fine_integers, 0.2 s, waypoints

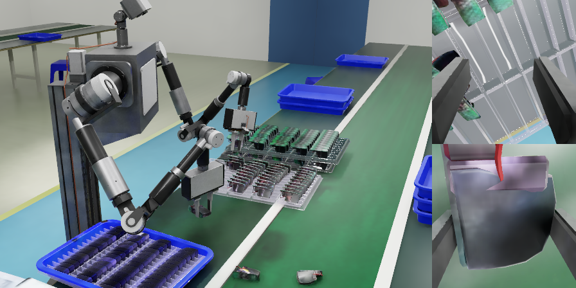R 326 -268 73, -1 6 -100, 67 74 4, 46. L 406 205 132, -11 -27 -96, -64 -72 28, 34. Camera 528 -1777 873, -10 93 -34, 99 10 0
32615,-26792,7254,-11202,-29025,-890,4597,40626,20539,13202,26670,-10008,-207,3394

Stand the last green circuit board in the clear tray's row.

34749,-22829,10346,-18639,-22934,-3043,3446,40925,13281,15326,21830,-17213,2765,3958
